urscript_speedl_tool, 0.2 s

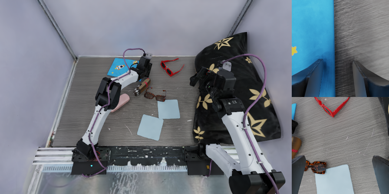R 267 596 432, -2 41 91, 92 35 -14, 89. L -25 833 697, 13 60 79, 95 14 -26, 41. Camera 856, -1 87 50, 100 2 0

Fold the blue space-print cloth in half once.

speedl(in_tool([0.000, 0.000, 0.000, 0.00, 0.00, 0.00]), a=5) # right
rq_move(0) # right
speedl(in_tool([-0.021, -0.002, 0.010, 0.03, 0.04, 0.00]), a=5) # left
rq_move(255) # left
